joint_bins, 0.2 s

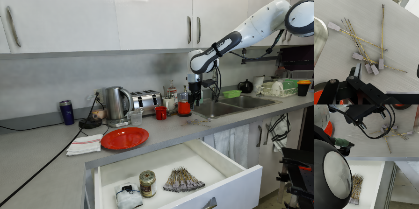R joints -17 26 0 -94 0 121 -10, 646 -199 113, -1 0 -100, 12 99 0, 86. Camera 368 707 383, 51 -83 -24, -86 -51 -7

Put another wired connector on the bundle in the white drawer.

128 140 128 135 129 134 128 130
